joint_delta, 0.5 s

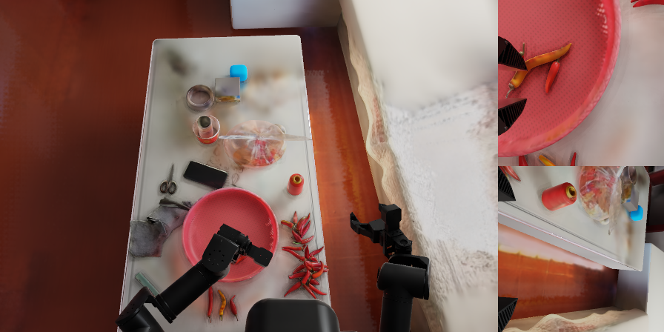R joints 7 -8 -16 -116 10 46 40, 480 -328 213, 79 23 -57, 27 -96 -1, 94. L joints -24 28 -54 -97 -60 22 -87, 367 111 90, 1 3 -100, -88 48 1, 31. Camera 68 58 1440, 43 -1 -90, -3 -100 -1

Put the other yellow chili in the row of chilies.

L491388532637463650526501
